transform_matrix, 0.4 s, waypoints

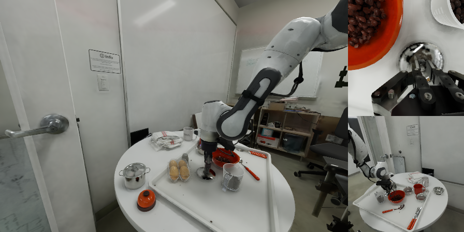R 618 102 32, -3 1 -100, -46 89 2, 15. Camera 414 609 436, 62 -74 -24, -76 -65 2
matrix: -0.890 -0.456 -0.026 0.618 -0.456 0.890 0.014 0.102 0.017 0.025 -1.000 0.032; gripper: 0.015

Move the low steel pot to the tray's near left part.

matrix: -0.887 -0.461 -0.006 0.625 -0.461 0.887 -0.005 0.099 0.007 -0.002 -1.000 0.027; gripper: 0.042
